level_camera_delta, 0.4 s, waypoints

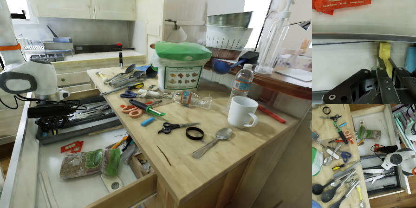R -465 494 586, -7 100 -5, -89 -9 -44, 11. Camera 330, 2 47 88, 100 -4 0

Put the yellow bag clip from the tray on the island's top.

R498431503501502502489
